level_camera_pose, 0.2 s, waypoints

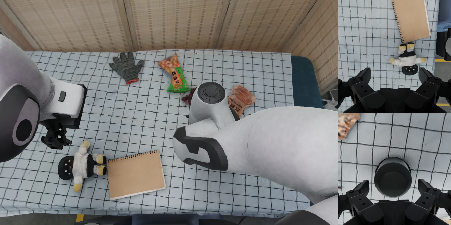R 106 805 251, 1 100 0, 1 0 -100, 85. L -262 552 188, -1 100 1, -7 1 -100, 85. Camera 874, 0 93 38, 100 0 0
R527701313501600500501500400085 L435638297499600501493501400085

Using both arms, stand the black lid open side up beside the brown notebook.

R527705313501600500501500400085
